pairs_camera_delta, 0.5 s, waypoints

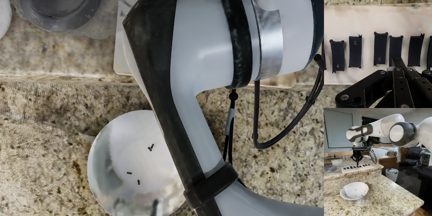R 76 -130 662, 1 11 99, -100 -7 2, 2. Camera 803, -1 -12 -99

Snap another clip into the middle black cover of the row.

position x=+0 y=-2 z=+2 rotation rx=+0.7 ry=-0.1 rz=+0.0 grip=-1
